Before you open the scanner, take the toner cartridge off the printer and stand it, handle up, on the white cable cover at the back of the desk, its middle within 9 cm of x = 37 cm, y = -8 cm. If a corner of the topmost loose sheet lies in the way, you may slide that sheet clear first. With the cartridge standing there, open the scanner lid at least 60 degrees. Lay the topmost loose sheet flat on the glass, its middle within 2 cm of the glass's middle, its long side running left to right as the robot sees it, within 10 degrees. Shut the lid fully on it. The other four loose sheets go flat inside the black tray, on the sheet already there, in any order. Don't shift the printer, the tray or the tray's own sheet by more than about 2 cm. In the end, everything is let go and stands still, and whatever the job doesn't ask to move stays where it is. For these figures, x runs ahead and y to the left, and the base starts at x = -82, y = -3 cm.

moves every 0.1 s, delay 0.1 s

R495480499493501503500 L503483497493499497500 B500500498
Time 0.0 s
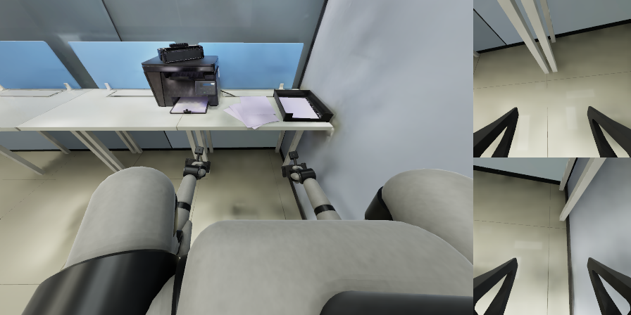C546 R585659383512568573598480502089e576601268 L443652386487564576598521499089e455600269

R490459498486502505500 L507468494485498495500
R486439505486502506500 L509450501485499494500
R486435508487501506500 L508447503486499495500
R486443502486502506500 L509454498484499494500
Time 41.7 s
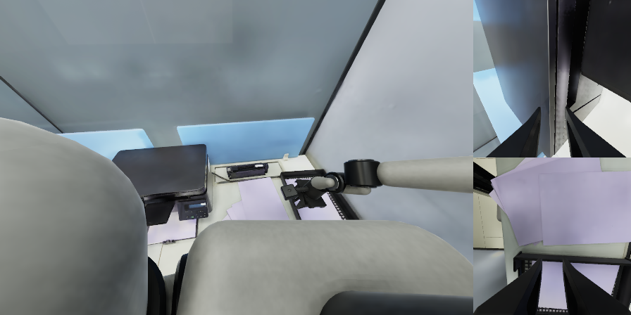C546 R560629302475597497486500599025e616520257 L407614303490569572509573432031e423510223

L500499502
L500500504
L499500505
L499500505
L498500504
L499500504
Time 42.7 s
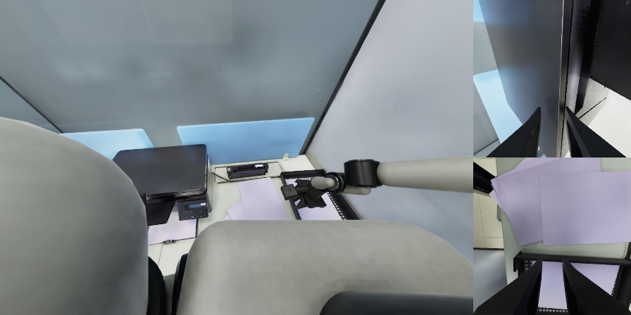C546 R560629302475597497486500599025e616520257 L407613307491568573509573433031e422511225

L498501504
L497500505
L500500500
L500500500500500500500
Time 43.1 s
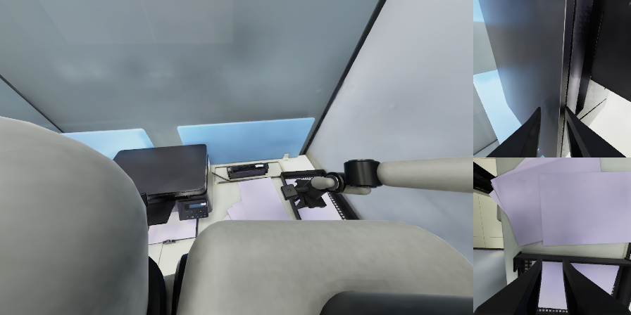C546 R560629302475597497486500599025e616520257 L407614307491568573510573433031e422511226

L500499500
L500499499
L500499498
L500499498
L499497501
L498496504499500502500
L498494506
L499492508
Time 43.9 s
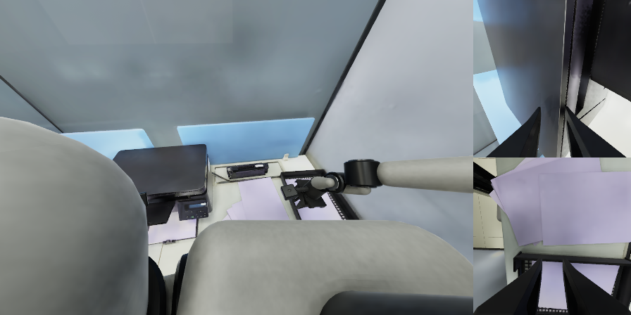C546 R560629302475597497486500599025e616520257 L407614307490569572510572432031e422511226

L499489509
L499486510
L499483510
L499480510503501501500
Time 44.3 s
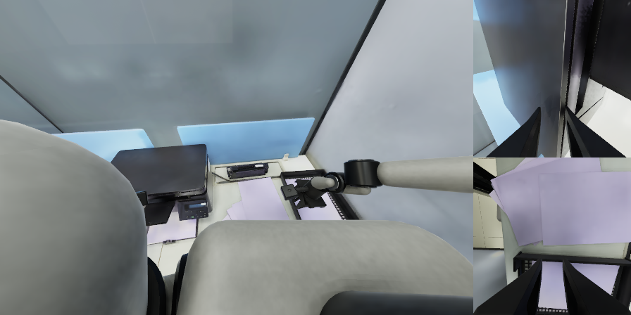C546 R560629302475597497486500599025e616520257 L407613307490571570510570430031e423511224

L496473511507501502500
L493467512511501502500
L493456516511500503500
L494447520510500503500
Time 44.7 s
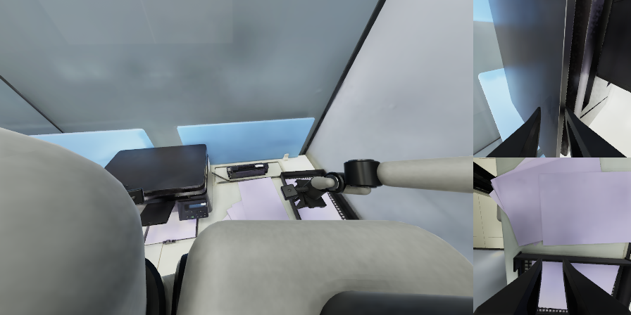C546 R560629302475597497486500599025e616520257 L407607307491568573511573433031e425510219

L493438528506500503500
L493436532502501503500
L496438535500501501500
L497446534498500500500
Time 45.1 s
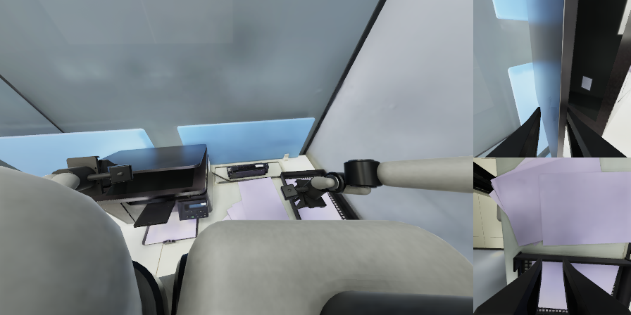C546 R560629302475597497486500599025e616520257 L404587317489566575509575435032e428508211

L497452537496500500500
L497454541496501500500
L498459545496501499500
L498464547495501499500
